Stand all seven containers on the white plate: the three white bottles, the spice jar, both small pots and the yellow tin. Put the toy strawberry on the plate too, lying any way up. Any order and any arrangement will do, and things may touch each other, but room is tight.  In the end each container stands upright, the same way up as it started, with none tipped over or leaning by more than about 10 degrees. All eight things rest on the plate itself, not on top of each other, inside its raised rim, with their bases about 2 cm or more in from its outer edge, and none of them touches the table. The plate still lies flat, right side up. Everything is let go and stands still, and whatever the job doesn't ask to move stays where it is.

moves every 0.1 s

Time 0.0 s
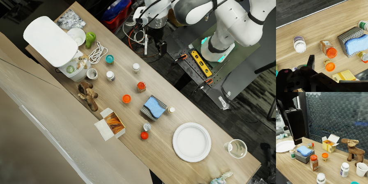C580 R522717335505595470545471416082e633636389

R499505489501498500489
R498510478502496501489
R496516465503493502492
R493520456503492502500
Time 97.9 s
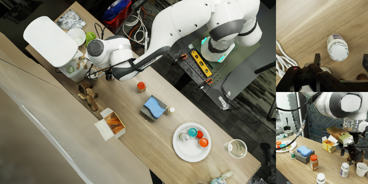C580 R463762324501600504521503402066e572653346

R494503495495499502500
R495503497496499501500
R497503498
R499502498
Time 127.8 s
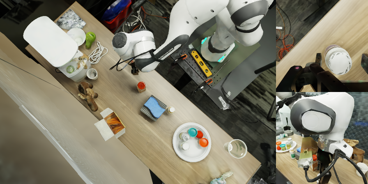C580 R502773335521598501504500400063e586642354

R493511499
R493509500
R492508500
R494507500
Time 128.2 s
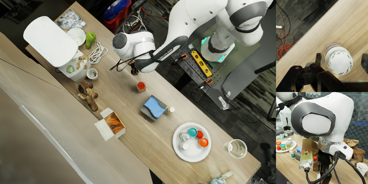C580 R501775335521598501504500400063e585642354

R495505500
R496502499
R496499499
R497498499
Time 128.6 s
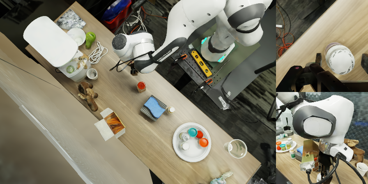C580 R500776335520598501505500400063e584643353

R499498499
hold
hold
hold
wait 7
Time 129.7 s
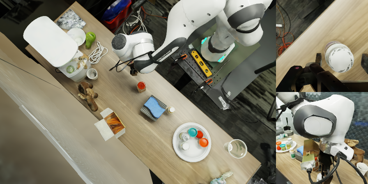C580 R500776335520598501505500400063e584643353

hold
hold
R500499500500500499460
R500499500500500499460
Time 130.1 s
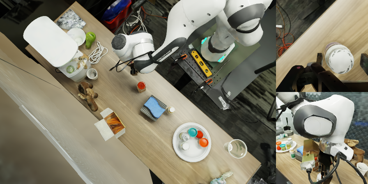C580 R500776335521598501505500400055e584643353

R499499500500500500460
R498500500500500500460
R499500501500500500460
R499500501500500500461
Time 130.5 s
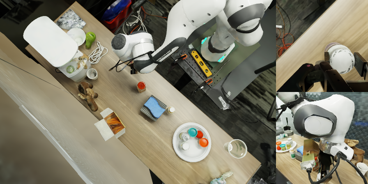C580 R500775335521598501505500400039e584643353

R499500501500500500461
R499500500500500500461
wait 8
R500487500
R500474500
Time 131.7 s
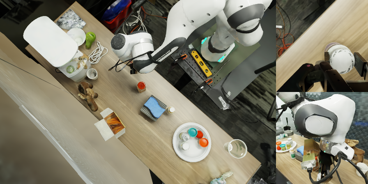C580 R500775335521598501505500400039e584643353

R500450500
R502430502
R507418498
R513414494502502502490
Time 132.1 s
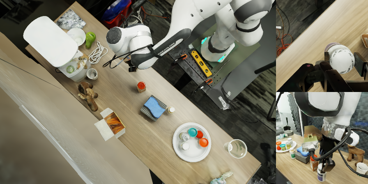C580 R499758333523597499506498400039e589640357

R522432484502503502490
R528452476503502502490
R531469471503502502490
R525484479504502502490
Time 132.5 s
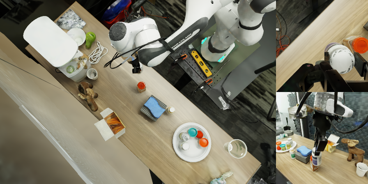C580 R505741324522597497504496400039e598636362

R526493479504502502490
R528498478504502501490
R532499474504502501490
R528498479503502502490
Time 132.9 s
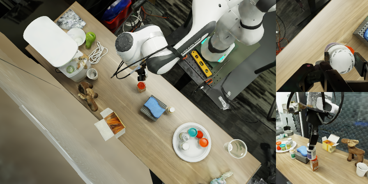C580 R511740315523597499504498400039e600636362

R529497477503502502490
R530497475502502503490
R532497471502503503490
R527498477502503503490
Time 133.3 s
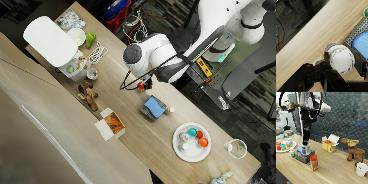C580 R518740307523597500504499400039e602635361

R527498475501503503490
R527498473501503503490
R529499468500503503490
R525499473500503503490
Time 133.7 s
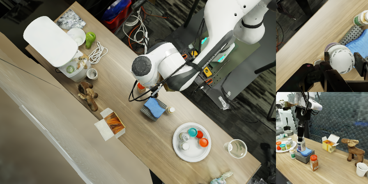C580 R526739296523597502504501400039e604635360

R526499472499503503490
R526499470499504503490
R528499466499504503490
R524500472499504503490
